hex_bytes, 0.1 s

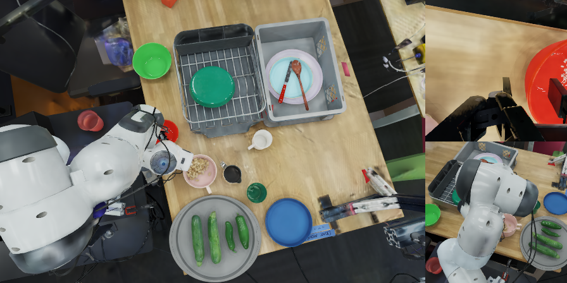R -169 1057 150, -12 95 28, -39 -30 87, 42. Camera 1114, 0 99 16, 100 0 0

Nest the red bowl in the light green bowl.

800800800800800800913
